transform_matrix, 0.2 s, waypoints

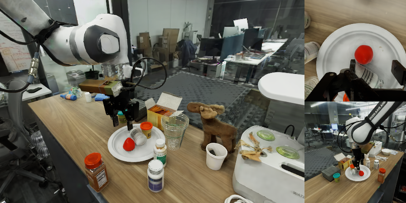R 562 40 101, -9 -14 -99, -22 97 -11, 56. Camera 304 -346 423, 65 61 -45, 68 -74 -2
matrix: -0.971 -0.219 -0.092 0.562 -0.206 0.969 -0.137 0.040 0.119 -0.114 -0.986 0.101; gripper: 0.056

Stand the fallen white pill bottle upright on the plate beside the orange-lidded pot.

matrix: -0.647 -0.736 -0.202 0.599 -0.631 0.665 -0.399 0.074 0.428 -0.131 -0.894 0.091; gripper: 0.057
